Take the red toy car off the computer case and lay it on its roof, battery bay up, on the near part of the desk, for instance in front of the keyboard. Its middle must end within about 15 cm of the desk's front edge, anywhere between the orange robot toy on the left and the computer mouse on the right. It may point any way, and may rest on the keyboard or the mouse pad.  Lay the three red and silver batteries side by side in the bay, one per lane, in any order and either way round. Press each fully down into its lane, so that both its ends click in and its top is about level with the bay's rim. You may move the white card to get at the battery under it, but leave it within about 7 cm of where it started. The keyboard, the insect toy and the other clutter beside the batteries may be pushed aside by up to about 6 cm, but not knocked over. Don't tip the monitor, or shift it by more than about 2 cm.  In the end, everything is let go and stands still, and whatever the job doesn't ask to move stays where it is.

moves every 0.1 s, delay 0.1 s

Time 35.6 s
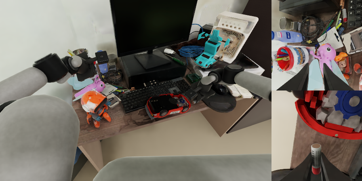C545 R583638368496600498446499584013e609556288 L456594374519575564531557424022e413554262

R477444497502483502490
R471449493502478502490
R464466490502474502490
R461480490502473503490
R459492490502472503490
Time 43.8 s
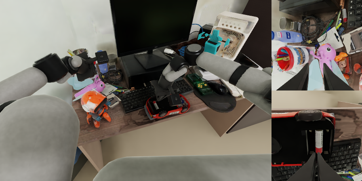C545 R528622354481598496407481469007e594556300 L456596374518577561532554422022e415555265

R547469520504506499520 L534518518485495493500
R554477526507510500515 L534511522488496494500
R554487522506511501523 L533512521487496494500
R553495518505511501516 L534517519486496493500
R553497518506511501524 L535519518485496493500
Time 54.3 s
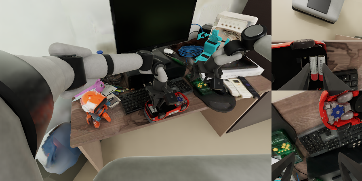C545 R576610373482596520402482497069e610548290 L526624347493596472407484468007e465543308

L491506509500499501493e510492502
L494511503
L496512498
L493514497
L490514499
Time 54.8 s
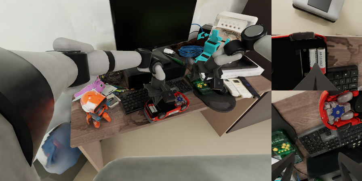C545 R576610373482596520402482497069e610548290 L524627349494596472407484467000e467541309

L491512500e504499500
L492511500e505498500
L496509500
L498506500
L497504500
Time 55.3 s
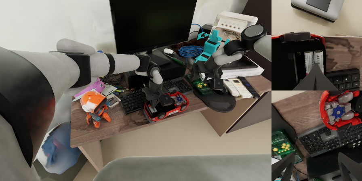C545 R576610373482596520402482497069e610548290 L522631349494596472407484467000e468541309

L498495500
L499487501
L505477502
L507472504
L504481504
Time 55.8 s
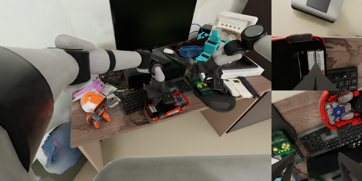C545 R576610373482596520402482497069e610548290 L525624349494595471407484468000e468539309

L500493502e504493500
L497501500e504497500
L496503501
L499501501
hold
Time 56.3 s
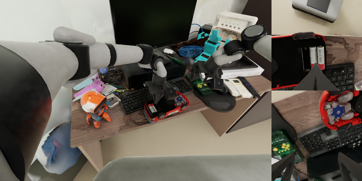C545 R576610373482596520402482497069e610548290 L525622350493596471407483467000e469536309

hold
L495507499
L491514498
L488519497
L485520496
L489517498
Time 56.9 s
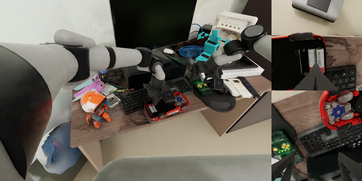C545 R576610373482596520402482497069e610548290 L522627349494596472407484467000e468538309

L494514501
L498512501
L501510499
L501509499e507502501
L501508499e507502501
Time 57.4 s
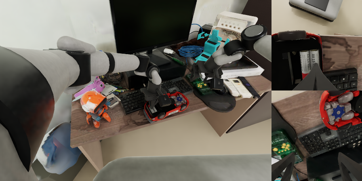C545 R576610373482596520402482497069e610548290 L521631350493596472407483467000e468540309

L500507498
L499507496
L498501496
L498495496
L498487496
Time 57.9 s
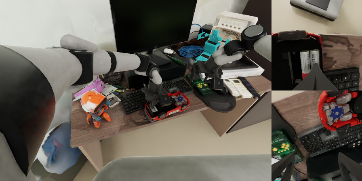C545 R576610373482596520402482497069e610548290 L522631349493596472407484468000e469539309

L497481498
L496486501
L496496500
L496501499
L497502499
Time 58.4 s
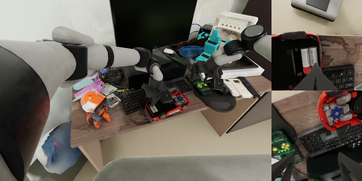C545 R576610373482596520402482497069e610548290 L521626349494596472407484467000e468536308

L498502499
L498501499
L498501499
hold
hold
hold
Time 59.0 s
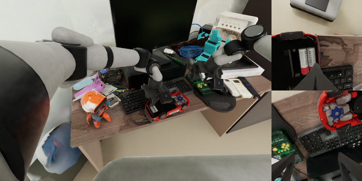C545 R576610373482596520402482497069e610548290 L521626349493596472407484467000e467534308

hold
L492485508503490503514
L484469516507479505508
L474469526510474506508
L470479531511473505500
L467494528510473505505
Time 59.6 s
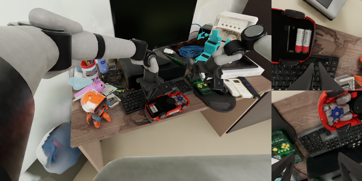C545 R576610373482596520402482497069e610548290 L512617357494598480425482436008e462527306

L466500526510474506505
L467500527510474505505
L468499528510474505500
L466500528510474505505
L465501529510474506500
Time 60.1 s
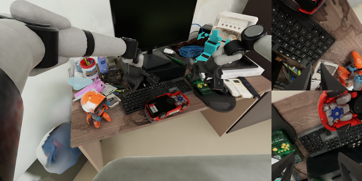C545 R576610373482596520402482497069e610548290 L495618369490599492465489407015e459525304

L466502528510473505506
L467503528510473505500
L472503527510475505505
L472503527509475505500
L471507527509476504505
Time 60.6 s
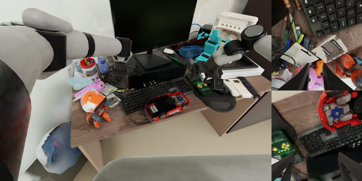C545 R576610373482596520402482497069e610548290 L476618382481598501513504401022e463530306

L469512527509477505500e519525509
L472526521506485504500
L479539513502493502500
L484535504
L487523499
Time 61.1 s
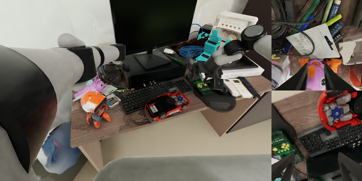C545 R576610373482596520402482497069e610548290 L461631390475597503537513408025e470540310

L486510500
L480503500
L478502498
L482502498
L484502498
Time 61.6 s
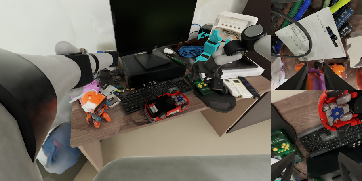C545 R576610373482596520402482497069e610548290 L454634388475597503536513408025e467543309

L484503498
L490501500
L496500501
L502499502
L503499503
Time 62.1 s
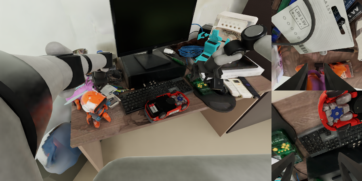C545 R576610373482596520402482497069e610548290 L449634387475597503536513408025e463543308

L502499503
L501500502
L500499502
hold
hold
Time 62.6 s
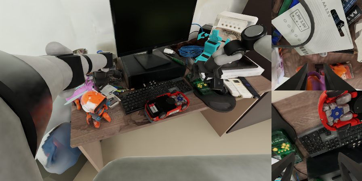C545 R576610373482596520402482497069e610548290 L450634387475597504536513408025e463543308

hold
hold
L503504491500501502489
L507507481499501505490
L508509477498501506486
L505509479498500505493
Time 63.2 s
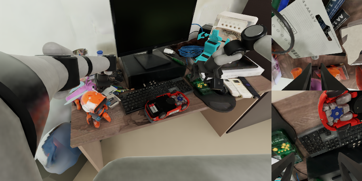C545 R576610373482596520402482497069e610548290 L453637382470595504532514406009e461543307

L501512488499499503491
L499515496
L504511501501500497500
L514506504503502491500
L519501506504502488500
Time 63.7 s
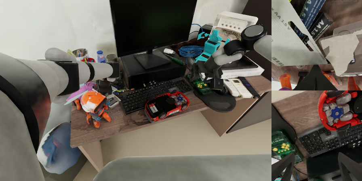C545 R576610373482596520402482497069e610548290 L457642380473596505531514406000e460545306

L514500506503500489500
L511501505503500490500
L515502505503501489500
L516502504503501488500
L514501505503501489500
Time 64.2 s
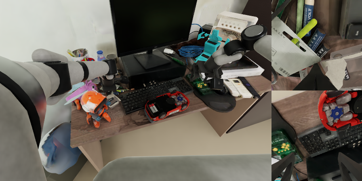C545 R576610373482596520402482497069e610548290 L465642384492599512532514406000e456544305

L500491500500501499514
L489482495497500509505
L478482500495500515510
L473485510496501517505
L472493511496501517517
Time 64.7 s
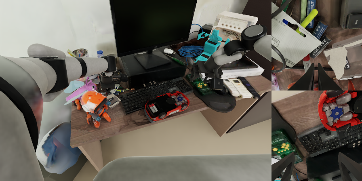C545 R576610373482596520402482497069e610548290 L458636385479597509528514405009e458542306

L475496510496501516512
L488500505497501509507
L501503500
L505502499
hold
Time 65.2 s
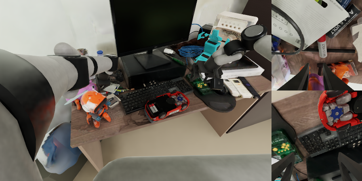C545 R576610373482596520402482497069e610548290 L451635387466594506525515404021e466543308

hold
hold
L499507497500494500500
L499513496500490500500
L501515495499490500500
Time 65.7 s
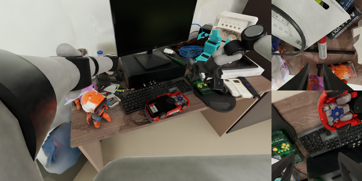C545 R576610373482596520402482497069e610548290 L450637387465594504532515406021e469545309

L505514496499494500500
L507511498
L506511498500499499500
L503508498
L500506499
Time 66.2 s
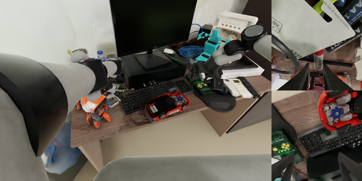C545 R576610373482596520402482497069e610548290 L452642386466594501538515409021e475549310

L501506501
L503508501
L504508499
L504504498499500500479
L502500500500500500479
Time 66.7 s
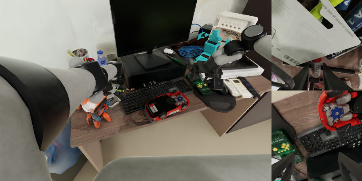C545 R576610373482596520402482497069e610548290 L451644386465594501538514408013e474552310

L502499501500500500488
L502500501500499500488
L502500500500499500488
L501501499
hold
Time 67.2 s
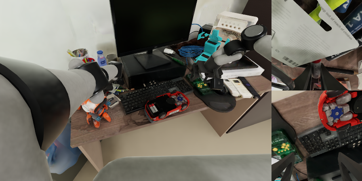C545 R576610373482596520402482497069e610548290 L452644386465594500538514409013e474552310

hold
hold
hold
hold
hold
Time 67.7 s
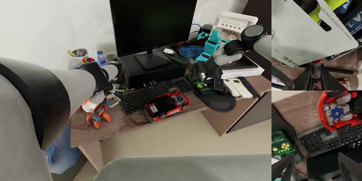C545 R576610373482596520402482497069e610548290 L452644386465594500538514409013e474551310

L498487498
L495475496500501500490
L506457497501507500490
L521445499501514500490
L533448489498521500490e465444490
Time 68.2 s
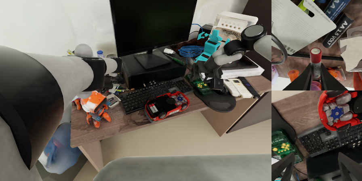C545 R576610373482596520402482497069e610548290 L457634383466594501528511405013e473540308

L535455486498523500490
L535470485498525500490
L541483483498528500490
L545493482497529500490
L545496483497529500490
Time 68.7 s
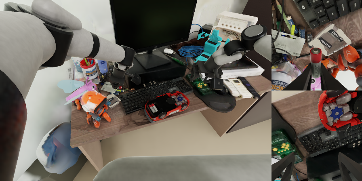C545 R576610373482596520402482497069e610548290 L479622373469595510482505402013e465522304

L544497484497529500490
L546497484498529500490
L548498482497530500490
L548499482497530500490
L547499482497529500490e508496500
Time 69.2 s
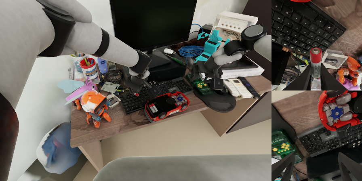C545 R576610373482596520402482497069e610548290 L502621365477595519437500422013e469516303

L547499481497529500490e508498501
L544504481496525499490
L540510482496522500490
L533515486498516500490
L526518489498512500490
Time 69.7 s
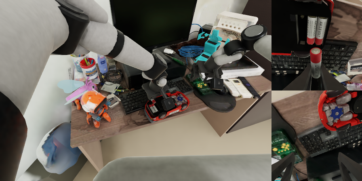C545 R576610373482596520402482497069e610548290 L523623357485596522411497454013e474517304

L514512494499506499490
L503505498
L499501501
L498500502
L498500502
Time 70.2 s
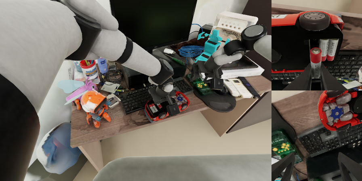C545 R576610373482596520402482497069e610548290 L527627355487597522409497459013e477520305

L498501501
L498501501
L498500501
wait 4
L501505502499501497490
L502511503497502494490
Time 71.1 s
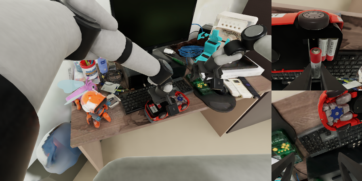C545 R576610373482596520402482497069e610548290 L527627356488597522408498460013e476520305

L501513500497501495490
L502511496
L504506496499500499514
L504503497500500499507
L503501498500500500505
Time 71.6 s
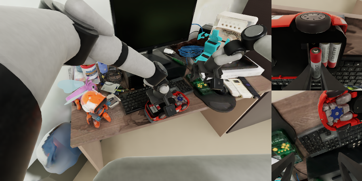C545 R576610373482596520402482497069e610548290 L526631356493598520408501460020e475523306

L502500499
L502500499
L502501499
L501494499
L501488498
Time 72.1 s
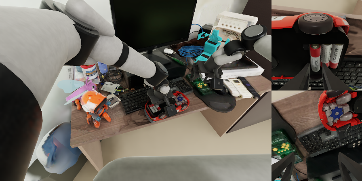C545 R576610373482596520402482497069e610548290 L527631355493598520408501461019e475522306

L501490497500500500481
L501494497500499499481
L500504497499499499494
L501510498
L500510500
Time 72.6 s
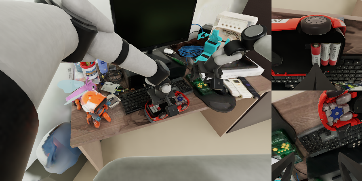C545 R576610373482596520402482497069e610548290 L527629355493598520408501461000e475521305

L501509499
L501508500
L501509499
L501506499
L501504499
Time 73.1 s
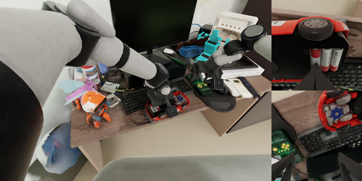C545 R576610373482596520402482497069e610548290 L528631355493598520408502461000e475523306

L500498498
L500492498
L499485498
L498480498
L498485500
L500494499
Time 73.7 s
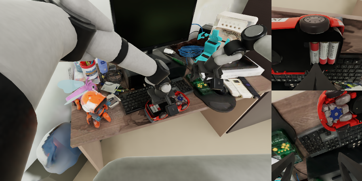C545 R576610373482596520402482497069e610548290 L527626355493597521408502461000e474520305

L500500497
L500501496
L500501496
L500501497
L500500498
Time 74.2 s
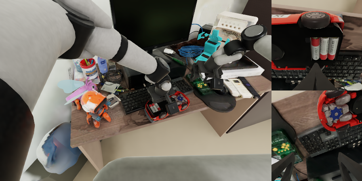C545 R576610373482596520402482497069e610548290 L527625355493598521408502461000e474518305

hold
hold
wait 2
L498482499499499500526
L496465498498498500526
L488455499497495499540
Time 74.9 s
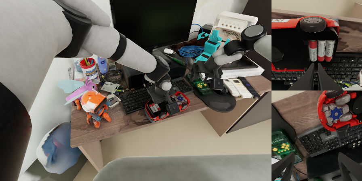C545 R576610373482596520402482497069e610548290 L527620352493598517408501460022e471515303

L479457497495493498526
L472462493492492497537
L471463493491491497525
L482477499496494498514
L493492501
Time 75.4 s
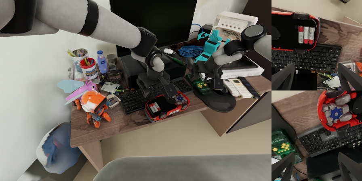C545 R576610373482596520402482497069e610548290 L516602350497600505415500448069e463505296

hold
hold
hold
hold
hold
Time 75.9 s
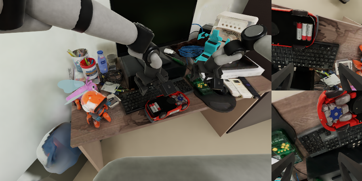C545 R576610373482596520402482497069e610548290 L517602349497600505414500448069e462503295

hold
hold
hold
hold
hold
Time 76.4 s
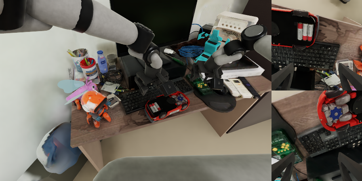C545 R576610373482596520402482497069e610548290 L517602349497600505414500449069e462503295

hold
hold
hold
hold
hold
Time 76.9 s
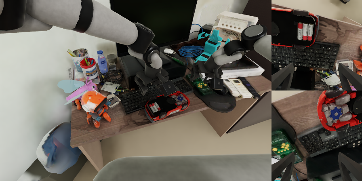C545 R576610373482596520402482497069e610548290 L517602349497600505414500448069e462503295

done
